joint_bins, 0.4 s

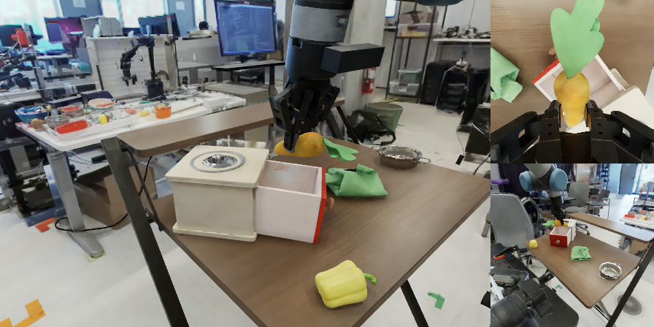R joints -176 -56 100 -144 -92 -171, 652 168 159, 18 -2 -98, 9 100 0, 25. Camera 354 556 322, 69 -61 -39, -68 -73 -4

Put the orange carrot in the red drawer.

128 137 129 118 128 129 0
